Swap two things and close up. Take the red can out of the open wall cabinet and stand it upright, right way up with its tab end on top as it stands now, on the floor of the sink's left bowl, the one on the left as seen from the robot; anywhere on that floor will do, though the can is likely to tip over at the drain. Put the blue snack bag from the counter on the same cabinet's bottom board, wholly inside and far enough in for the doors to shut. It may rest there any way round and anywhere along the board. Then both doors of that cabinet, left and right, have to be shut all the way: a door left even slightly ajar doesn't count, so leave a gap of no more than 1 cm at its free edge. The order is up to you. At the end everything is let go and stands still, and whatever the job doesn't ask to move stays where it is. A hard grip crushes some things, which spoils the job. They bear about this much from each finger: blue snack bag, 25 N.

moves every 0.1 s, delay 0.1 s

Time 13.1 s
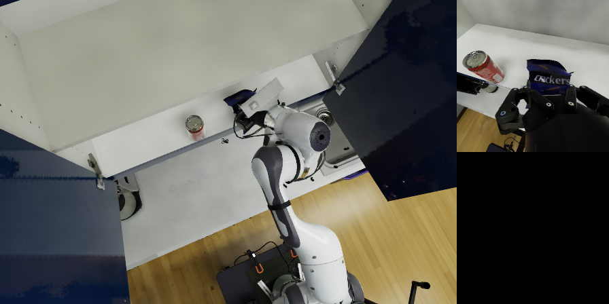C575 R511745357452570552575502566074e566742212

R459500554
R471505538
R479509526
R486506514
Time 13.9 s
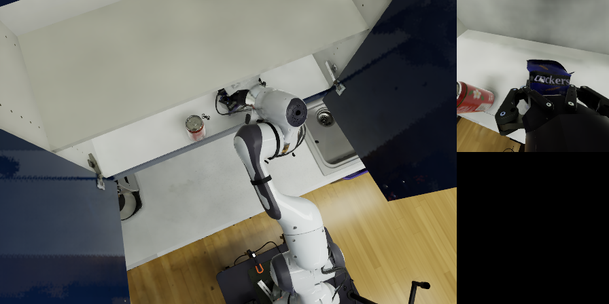C575 R501748372452570553575502566081e559751230

R492499504
R493499504
R495500505
R498500505
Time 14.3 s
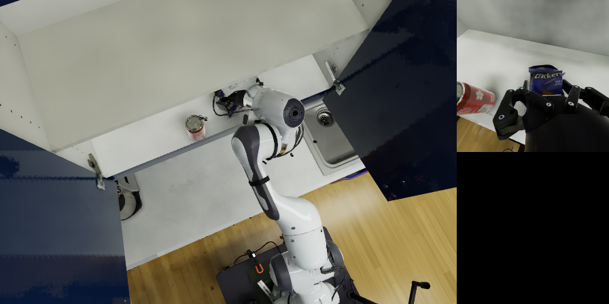C575 R499748372452570553575500567087e558751230

R500500504
R501500502
hold
hold
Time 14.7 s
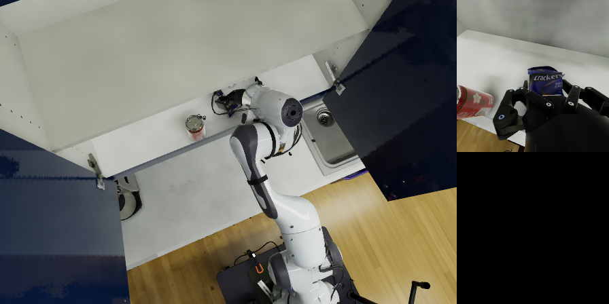C575 R498748373452569554575500566087e558751231

R507492491
R514485483
R522480471
R527477460498498500500
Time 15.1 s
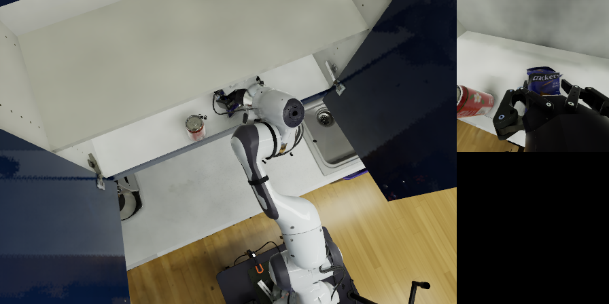C575 R500745373453568556576499566087e558751230

R533487439496496499500
R537497422494495498500
R538507406494492496500
R537515394493490495500
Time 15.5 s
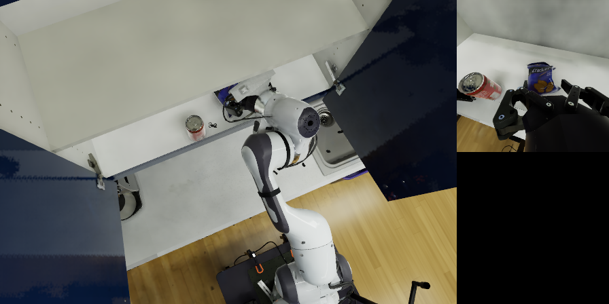C575 R508738362453569555576499565087e563745220

R510521394492487493500
R484525398491485491500
R456526420491485490500
R439525443492486490500
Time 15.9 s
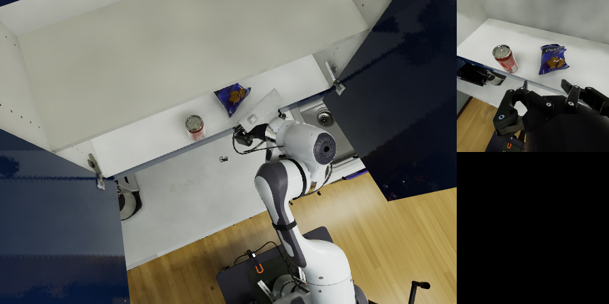C575 R510738337452575546570500572087e569740202

R444521465493489492500
R455517479494492494500
R475511489496495496500
R489506494497497497500
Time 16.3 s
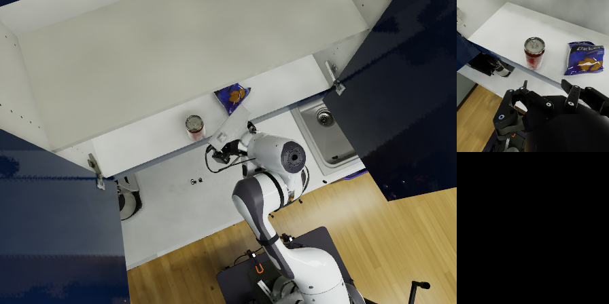C575 R494743326453580537562500579087e567739199

R497503495498498498500
R499502494498499499500
R500502493
R500503492498499499500
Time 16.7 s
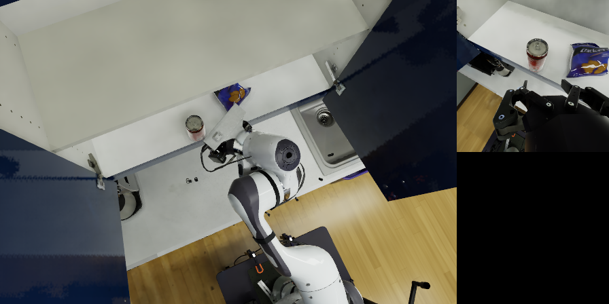C575 R492743327453581537561500579087e566740201

R500503493
R500502495
R500501496
R501500498
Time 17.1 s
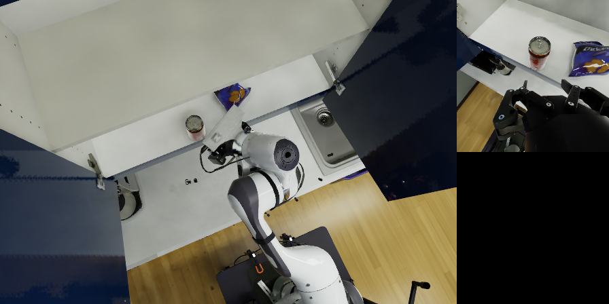C575 R492744325454581535561500580087e566740201

R502500499
R502500499
hold
hold
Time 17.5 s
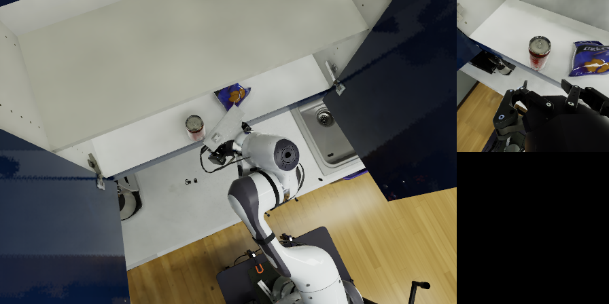C575 R492744325454582535561500580087e566740201

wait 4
R489501506
R479501512500499500500
R467500520
R458499529
R463498529
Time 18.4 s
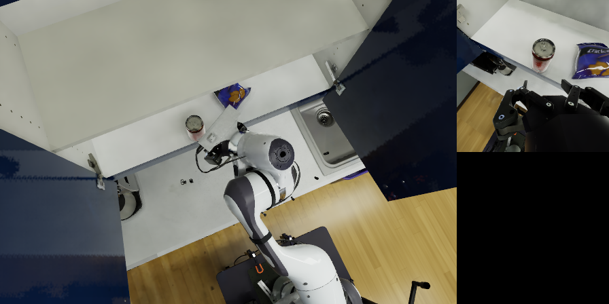C575 R486745326453582534560501580087e564740204

R463497530
R464496530
R467495527
R469495525
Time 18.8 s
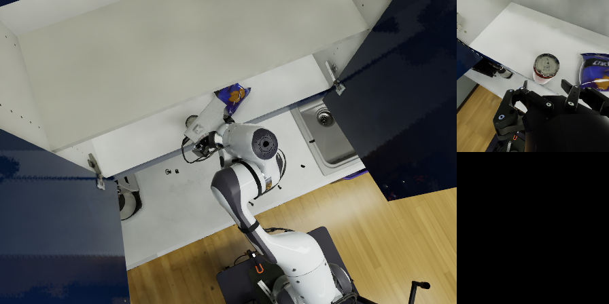C575 R479745332453582534560501580087e560743212

R477496519
R484496514
R490496510501499499460
R492496507501499499460
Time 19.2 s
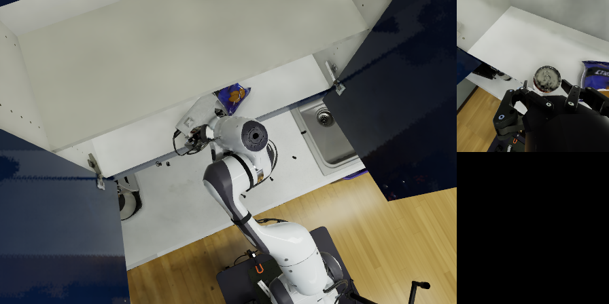C575 R474745336453582534560501580086e556746219

R493497505501499499460
R493498505501499499460
R494500505500500499460
R495500504500500500460
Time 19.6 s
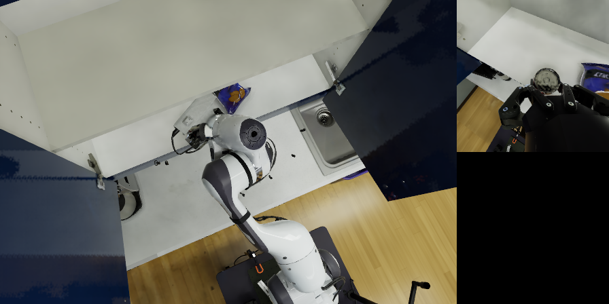C575 R473744336453582534559501581058e555747221

R497500503500500500460
R500500502500500500460
hold
R502500499
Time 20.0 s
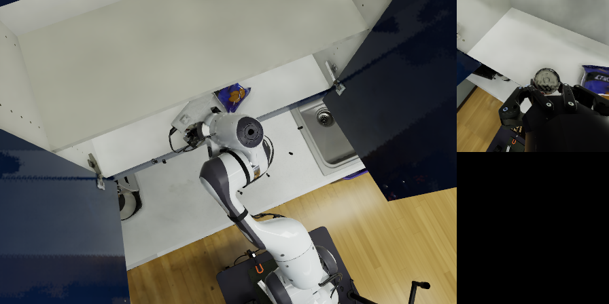C575 R471744337453582534559500581058e553748223

R502500499
R502500499
R505496494
R508492490
R517492478
R525492466
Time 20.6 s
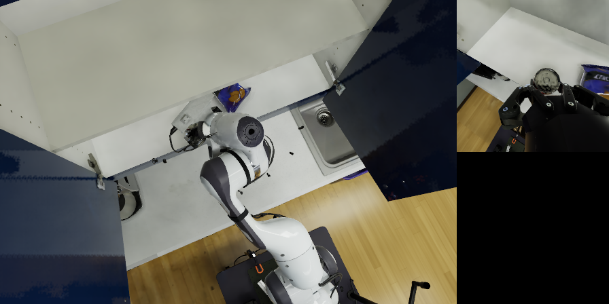C575 R473744337454582534559500580058e554747221

R528494460
R530496456
R528498457
R524500462502498502490
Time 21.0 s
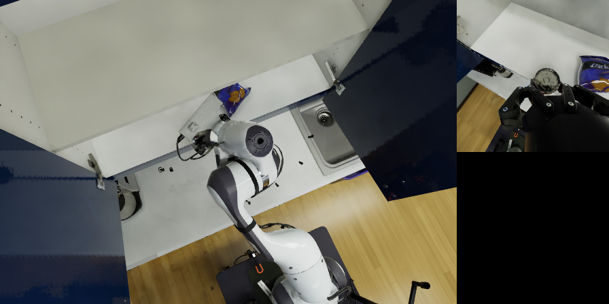C575 R479742330456583533561500579058e558744214

R520502468502498503490
R516502474503498503490
R513502479503497503490
R511501483503497503490
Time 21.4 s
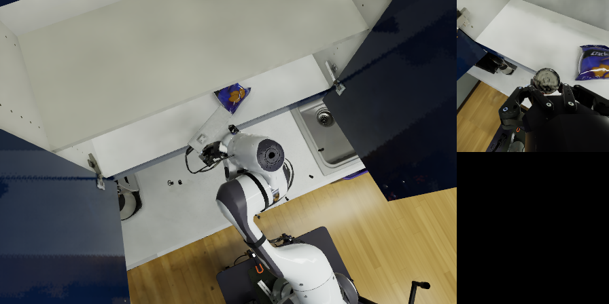C575 R485742322456584533561501579058e563740204

R509500485503497503490
R508500487503497503490
R507499488503497503490
R506498488503497502490
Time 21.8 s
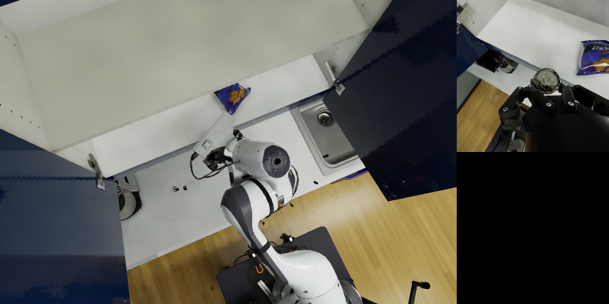C575 R488742318456584533561501579058e566739200

R505498490503498502490
R503497492503498502490
R502498494503498502490
R501498495503498503490
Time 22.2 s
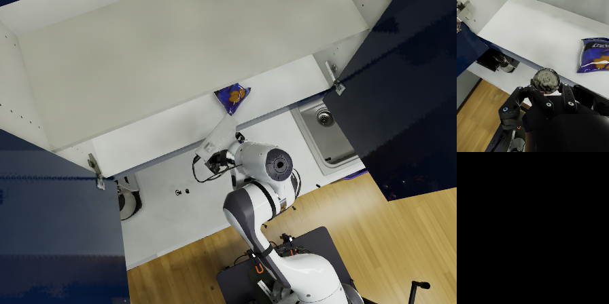C575 R489742316456584532561501579058e567739198

R500498496503498503490
R500497497504498503490
R500498496503498502490
R500498496502498501490
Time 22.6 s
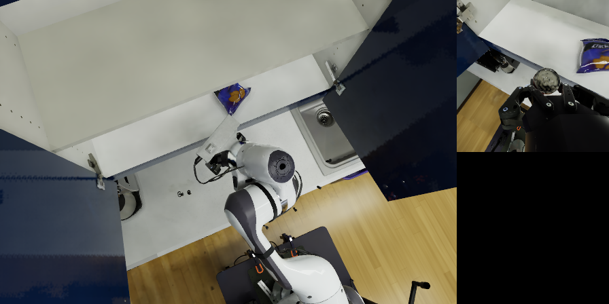C575 R489742316454583533561501580058e568739196

R499499497
hold
hold
R499501502
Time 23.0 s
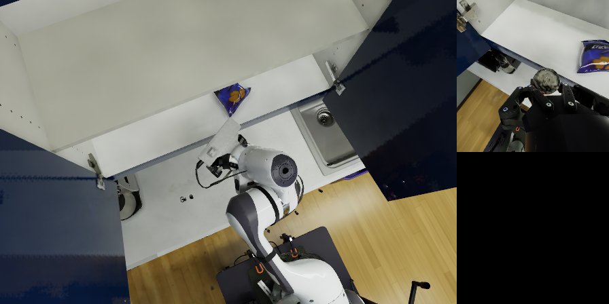C575 R489742315453582534559500580058e568739194

R499500502
R499500502
R499499502
R499499502
R499499502
R499499502
R499499502
R503513503500502500490
R507527503500503500490
R515552504500506500490
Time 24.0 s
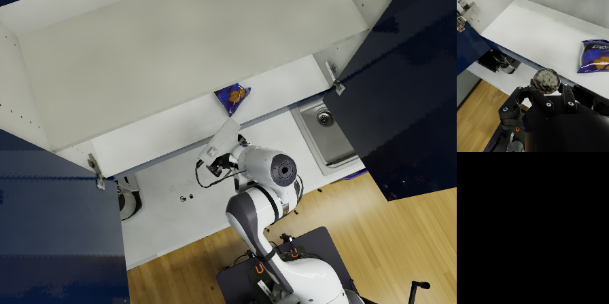C575 R489743316453582534560500580058e568739194

R523573501500509500490
R529588497500511499490
R533594492500511499490
R535596489500512499490
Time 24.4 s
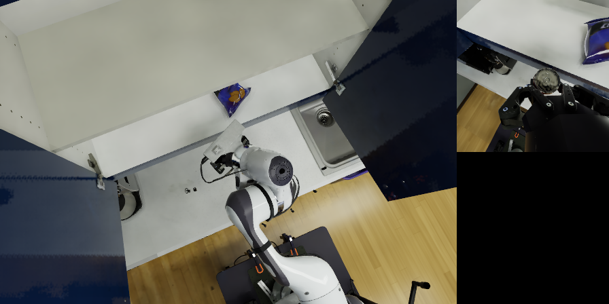C575 R493762321456582538566501575058e570739190

R535595487501512499490
R535594488501512500490
R535592488500512500490e500502474
R538589491500513501490e497501482
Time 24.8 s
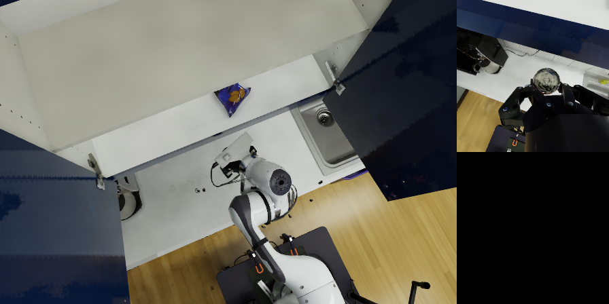C575 R504794323462582543575501566058e572739185

R542585495501512500490
R549580500501512499490
R552577505501511499490
R557571511501511499490
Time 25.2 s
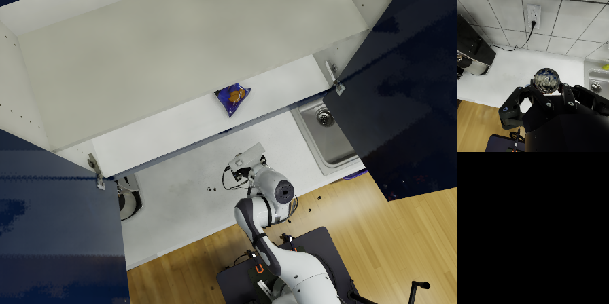C575 R515816324467582547583501556058e571739185

R561567517501510499490
R566560522500510499490
R568554525500510499490
R569548528500509500490
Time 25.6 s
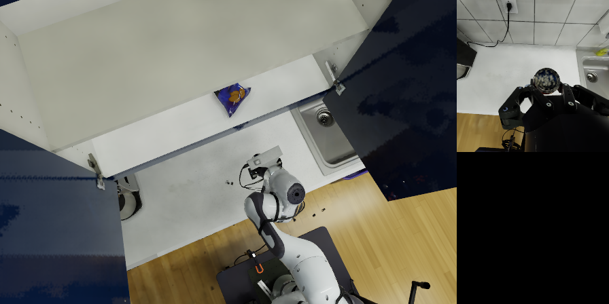C575 R535836330474582551589501545058e570739194

R568544531500508500490
R567540534501508499490
R566537538501508499490
R566537540501508499490
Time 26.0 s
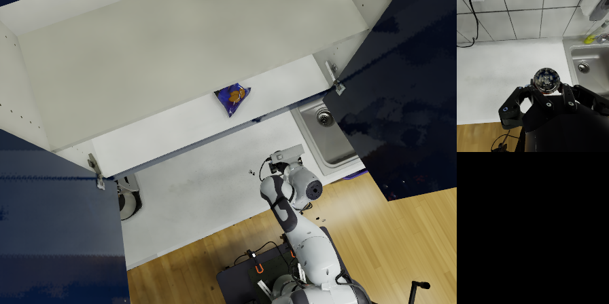C575 R560850337479582553594502534058e570741206

R567538542501508499490
R570539543501508499490
R571540544500507499490
R571539545500507500490
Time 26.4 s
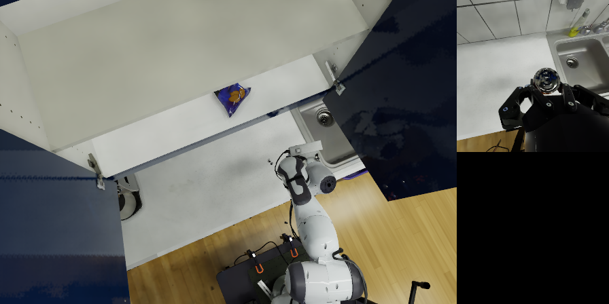C575 R582862347487582556597500522058e569746222

R570538546500507500490
R570537547501507501490
R570537547501507501490
R571536547501508501490
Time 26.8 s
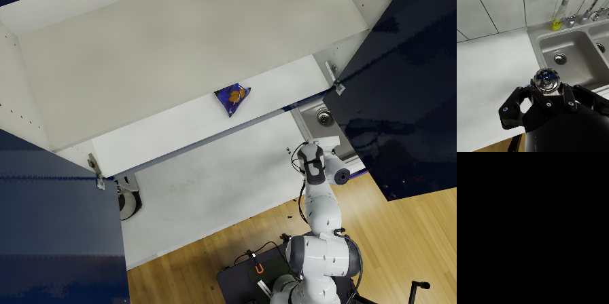C575 R606874356494582556599500512058e573755238

R572535548501508500490
R573533548502509500490
R573533549502510501490
R569539548501510502490
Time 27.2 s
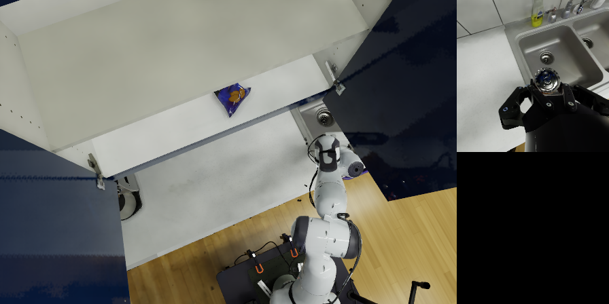C575 R630885366501582557600498501058e580769251

R566545547501510502490
R552556541501507501490
R539564536500505501490
R521571529
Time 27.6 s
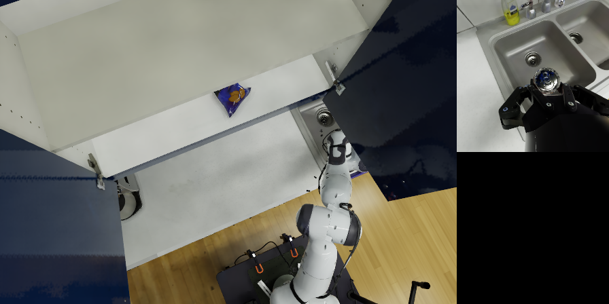C575 R653901375507582557599499489058e589789262

R508574525
R499570522
R497564520
R498548519503500499490
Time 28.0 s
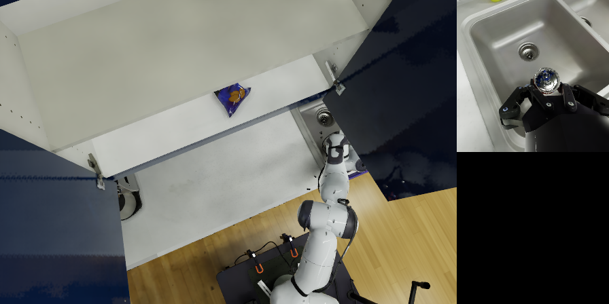C575 R656922376506583555599501489058e593806266

R498535518504500499490
R497523518504500499490
R496516517503499499490e498531501
R496507516503498499490
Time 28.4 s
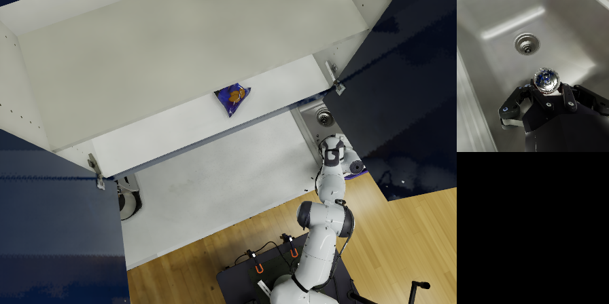C575 R656936377507583555599501487058e596819267

R495502514
R494502510
R493502507
R493502506
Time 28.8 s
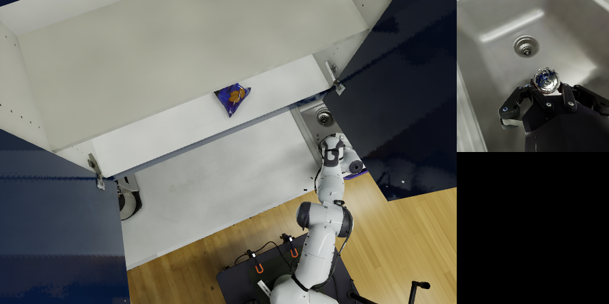C575 R657937379507582557599501486058e596823267

R492501505
R492501504
R493501503
R494501502
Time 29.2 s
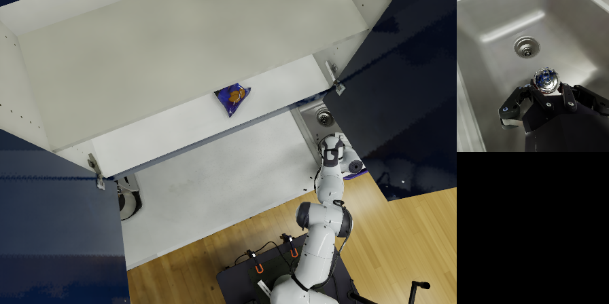C575 R656937381507581558599500488058e595824267

R495501501
R497501500
hold
hold
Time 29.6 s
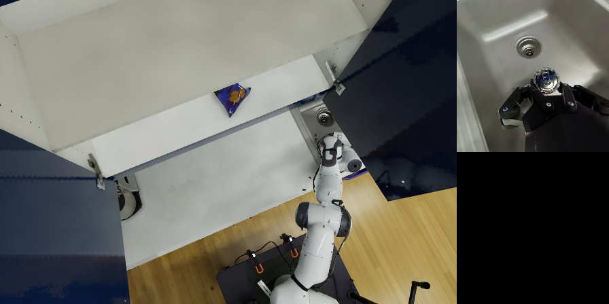C575 R655937381507582558599500489058e595824267

hold
hold
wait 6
R500501499500501501529
R500501499500501501529
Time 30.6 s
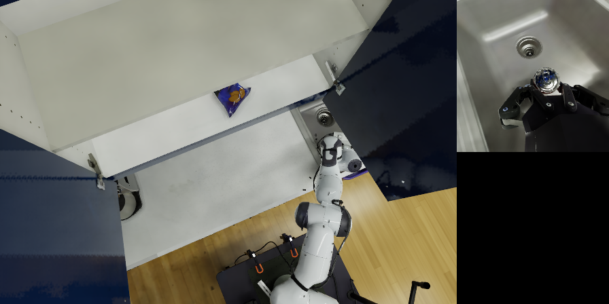C575 R655937381506582558599500489058e595824267

R500501499500501501529
R502499499500501500522
R503496501500501499513
R503494502500501499505
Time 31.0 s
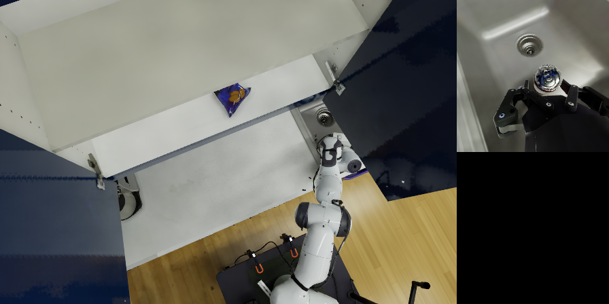C575 R654938380505582557599501489087e595825267

R503494502
R502494502
R501495502
R500497501
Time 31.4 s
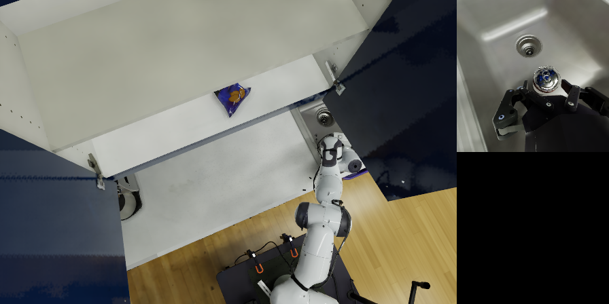C575 R655938381506582557599501488087e595825267

hold
hold
hold
R500487497
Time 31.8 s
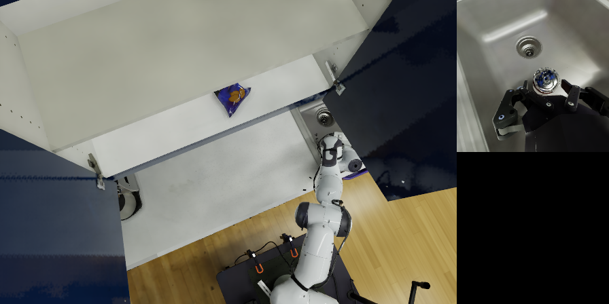C575 R655937381506582557599501489087e595824267

R499473494
R499454491
R497439487
R492432476500501503460
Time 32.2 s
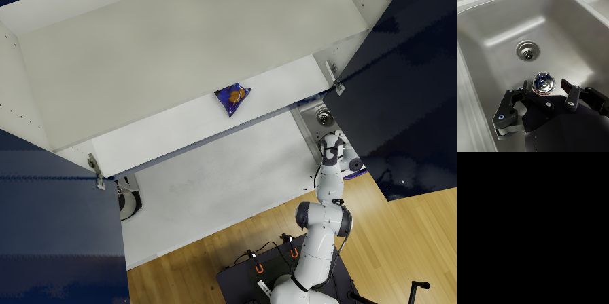C575 R656930382508581558599499487087e594818267

R486432466500502506460
R473446444501507512460
R462458427503510518460
R451475412505514523460
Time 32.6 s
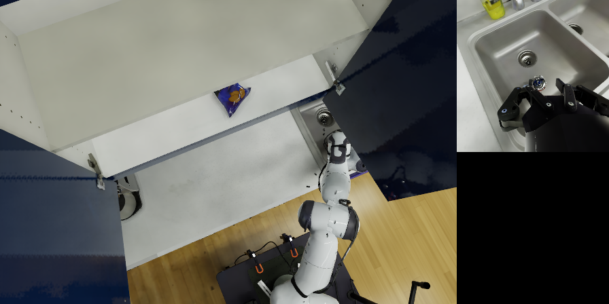C575 R656912376508580559598505480060e593798264

R448483404506516526460
R448485401508517527460
R449483402509517527463
R454470407512515526472
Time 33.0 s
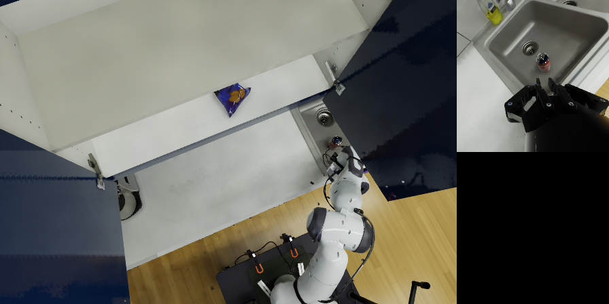C575 R644910351500578562587530462023e595778254

R460459410515514525481
R473438421518509521491
R484422429520506517500
R500407446522501510500
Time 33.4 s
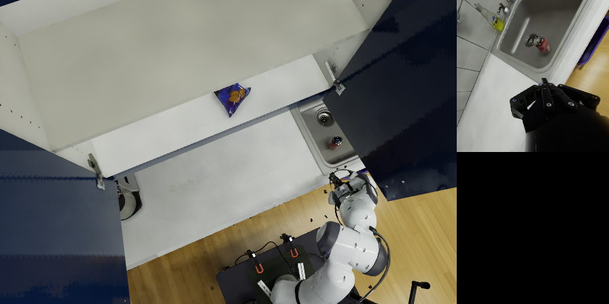C575 R635903326491570571570555454000e597761239

R510399459522497505500
R518395473521493501500
R522396482520491499500
R525398488520489497500
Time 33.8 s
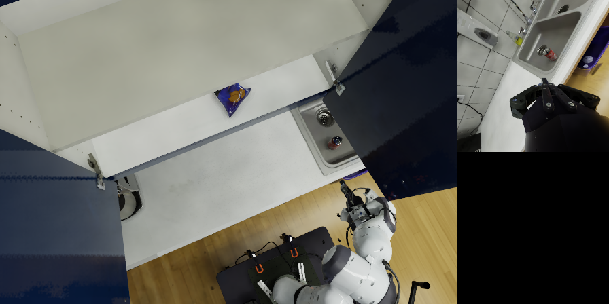C575 R639878314485555582567567468000e595748219

R528401491520489496500
R530404491519489496500
R533405492519489495500
R535405494518489495500
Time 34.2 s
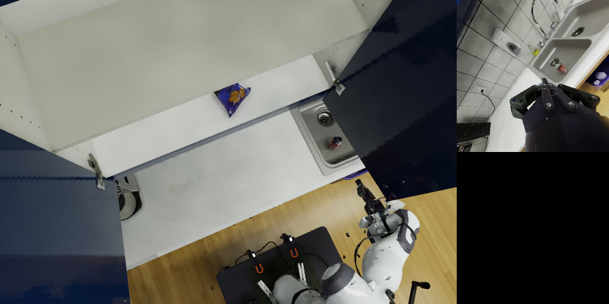C575 R647851311476539589572569489000e590743206

R537405495518489495500
R537406495518488495500
R537407495517488494500
R534407494516487493500
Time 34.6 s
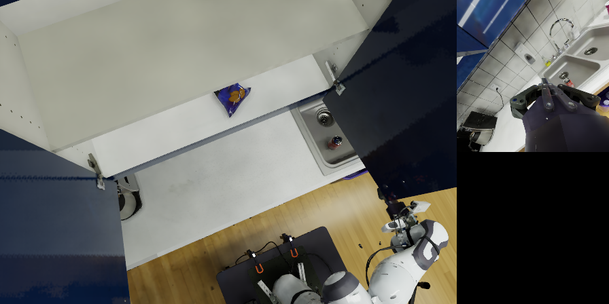C575 R656823309468524591575566509000e589741200

R531407494515487491500
R524407494512486489500
R519407493511485487500
R510408493508484484500
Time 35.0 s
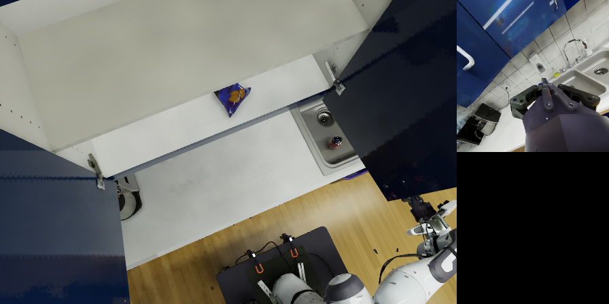C575 R663796306458514590578557528000e590741198

R504408492507484481500
R496409490505484478500
R489408489503484476500
R484408487502484475500
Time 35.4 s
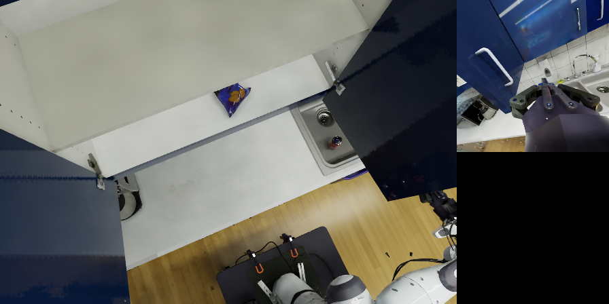C575 R662769303447516584581540543000e590741197

R481408487501484474500
R482416488501485475500
R484424489500486477500
R490442493500488481500
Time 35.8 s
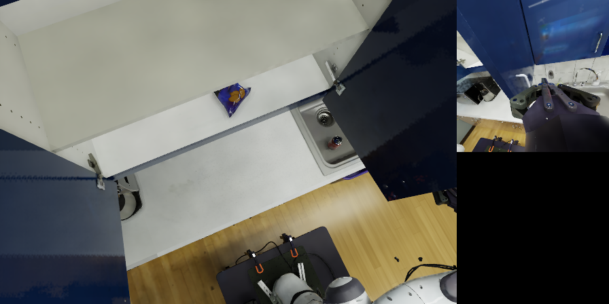C575 R654742299441527576581519556000e589741196

R495457496499490485500
R502478500499493490500
R506492503499495494500
R508499503499497496500
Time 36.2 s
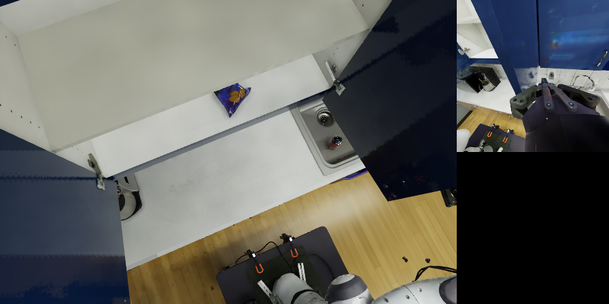C575 R650728297440535572578508562000e591741198

R507501502499498498500
R506500500500498498500
R505499499500498498500
R504498499
